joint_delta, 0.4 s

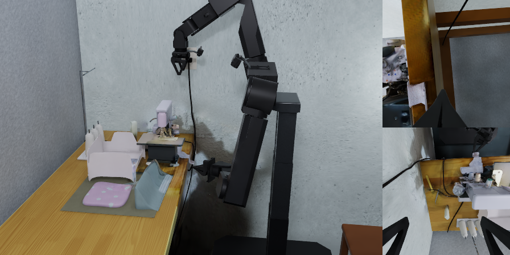R joints 17 172 2 -108 7 1 -54, 366 -241 366, 0 1 -100, 1 100 1, 99. L joints 12 -15 -85 88 -75 8 -59, 276 -75 -51, 93 -37 -7, -3 11 -99, 0. Camera 40 1715 805, 13 -93 -34, -99 -14 0

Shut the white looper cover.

L503504514621507396431500
